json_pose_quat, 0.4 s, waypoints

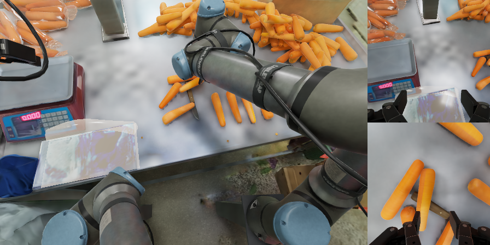R 562 -68 103, -5 7 -100, -69 -72 -2, 52. L 373 364 431, 47 1 -88, 0 -100 -1, 87. Camera 76 1 752, 39 -1 -92, -3 -100 0
{"right": {"position": [0.562, -0.068, 0.103], "rotation": [0.024, -0.927, 0.373, 0.035], "gripper": 0.052}, "left": {"position": [0.373, 0.364, 0.431], "rotation": [0.004, -0.970, 0.003, -0.243], "gripper": 0.087}}

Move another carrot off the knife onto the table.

{"right": {"position": [0.577, -0.048, 0.093], "rotation": [0.024, -0.892, 0.448, 0.048]}}
